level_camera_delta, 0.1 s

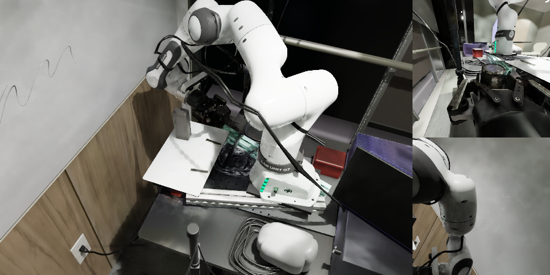R 68 909 932, 73 7 -68, -68 -1 -73, 79. Camera 947, 0 74 67, 100 0 0

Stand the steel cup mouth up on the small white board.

R501497504502497499501
